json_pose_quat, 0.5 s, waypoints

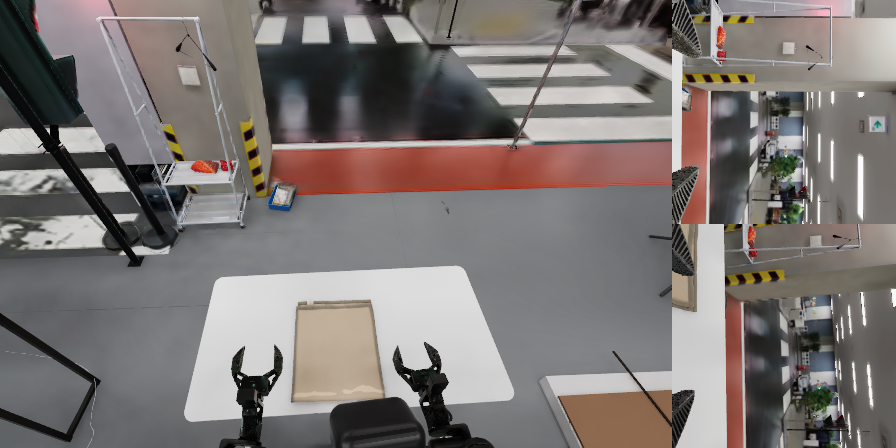R 441 -206 173, 99 13 -6, 13 -99 -7, 94. L 419 305 243, 100 3 8, 3 -100 -1, 94. Camera -47 67 1281, 69 -2 -72, -2 -100 0
{"right": {"position": [0.441, -0.206, 0.173], "rotation": [0.070, -0.728, -0.024, -0.682], "gripper": 0.094}, "left": {"position": [0.419, 0.305, 0.243], "rotation": [0.013, -0.677, -0.007, -0.735], "gripper": 0.094}}

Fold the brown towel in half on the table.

{"right": {"position": [0.415, -0.171, 0.147], "rotation": [0.047, -0.816, -0.019, -0.576], "gripper": 0.077}, "left": {"position": [0.399, 0.282, 0.193], "rotation": [0.010, -0.786, -0.005, -0.618], "gripper": 0.077}}
